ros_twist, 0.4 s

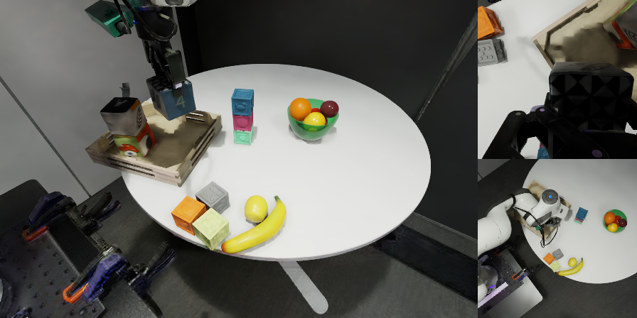R 507 32 223, -1 2 -100, 26 97 2, 79. Camera 207 -415 478, 56 46 -69, 61 -79 -3

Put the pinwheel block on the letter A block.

twist: {linear: {x: -0.037, y: 0.107, z: 0.054}, angular: {x: 0.01, y: -0.01, z: 0.65}}
gripper: {position: 0.040}
